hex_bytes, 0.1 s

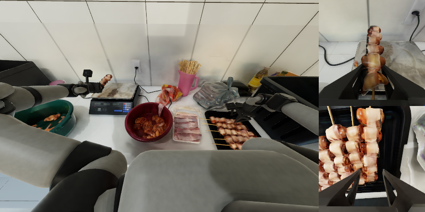R 499 472 359, -11 99 1, 13 0 99, 56. L -434 369 558, 2 49 87, 100 0 -2, 44. Base. Camera 539, 0 71 70, 100 -1 0

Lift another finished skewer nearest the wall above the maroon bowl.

80080080080080080062480080080080080080094C800800800
